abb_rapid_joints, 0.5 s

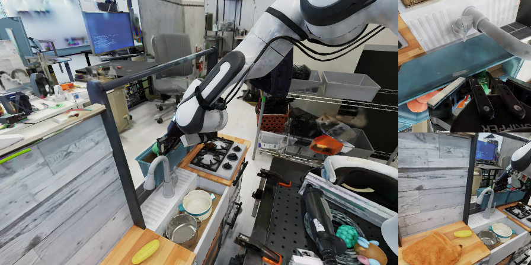R joints -29 58 24 -98 0 177 -7, 745 -56 161, 46 21 -86, 15 94 31, 22. Camera 306 434 644, 41 -75 -52, -88 -48 0
MoveAbsJ [-28.7,58.0,24.1,-98.4,0.5,177.4,-7.1], vmax, fine, tool0;
g_MoveTo 21.7;

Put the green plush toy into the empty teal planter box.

g_MoveTo 38.4;
